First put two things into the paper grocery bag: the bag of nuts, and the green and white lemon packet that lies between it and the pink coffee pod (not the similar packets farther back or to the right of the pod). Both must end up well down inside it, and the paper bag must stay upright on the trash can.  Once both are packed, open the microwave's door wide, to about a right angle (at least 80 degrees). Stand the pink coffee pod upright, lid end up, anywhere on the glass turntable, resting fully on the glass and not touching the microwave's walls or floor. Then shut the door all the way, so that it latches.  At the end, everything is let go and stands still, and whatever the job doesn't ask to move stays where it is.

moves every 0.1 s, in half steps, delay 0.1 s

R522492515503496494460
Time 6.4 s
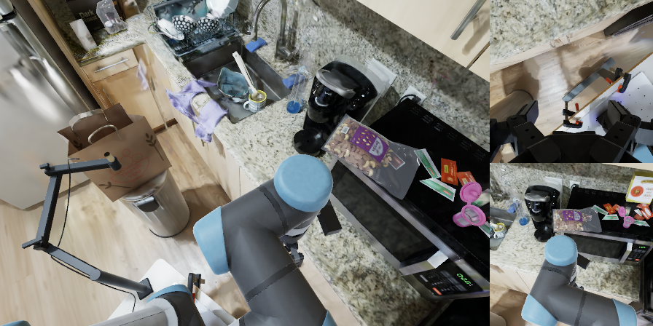C559 R521654292502600500523499403085

R544484529506490489460
R577472552511484479460
R595464565512478474460
R612458578515476470460
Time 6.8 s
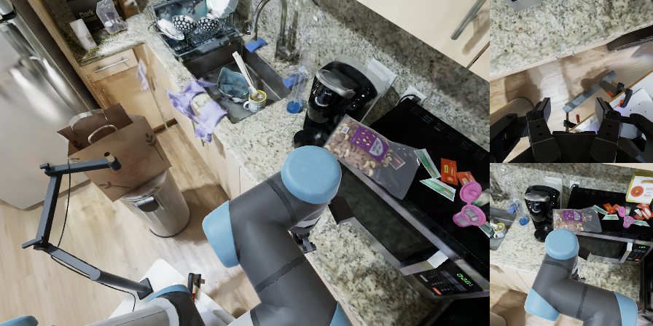C559 R533649300513599506532502405043

R616458578515474470460
R618458578517476470470
R618458578515474468485
R614458578515476470500
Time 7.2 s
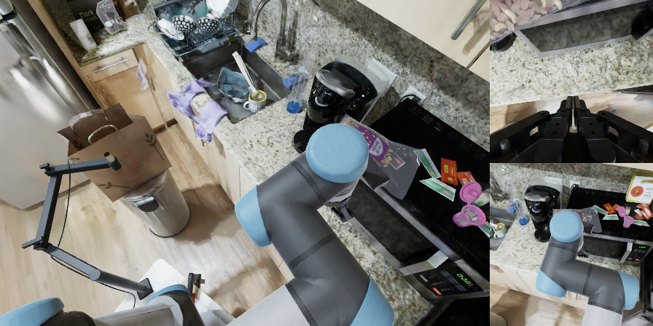C559 R554641314530593520547503412001

R610460575515476470500
R594466563512480475500
R579472552509484479500
R557480539506488485499
